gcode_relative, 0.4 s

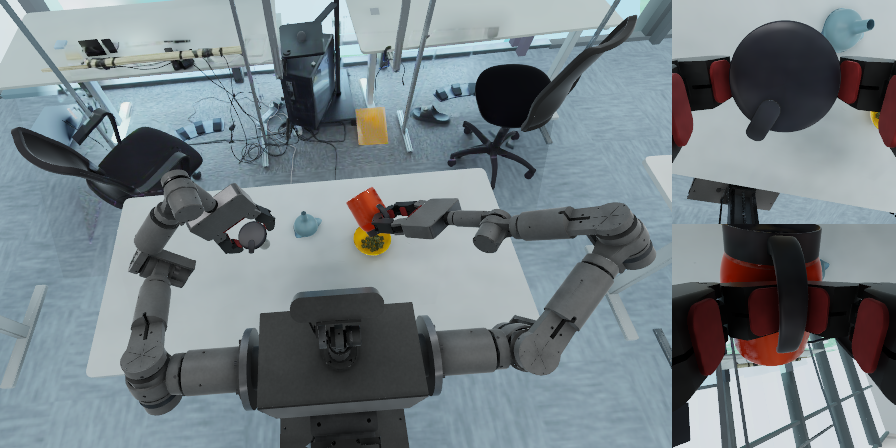R 544 -179 230, 46 62 -63, -66 72 22, 1. L 484 261 259, 19 -20 -96, 41 -87 27, 85. Camera -165 2 1395, 51 -2 -86, -7 -100 -2

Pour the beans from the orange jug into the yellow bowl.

T1 G91 G1 X0.0 Y10.0 Z10.5 A-5.6 B13.2 C-6.7 S0.0
T2 G91 G1 X0.0 Y0.0 Z0.0 A0.0 B0.0 C0.0 S66.0
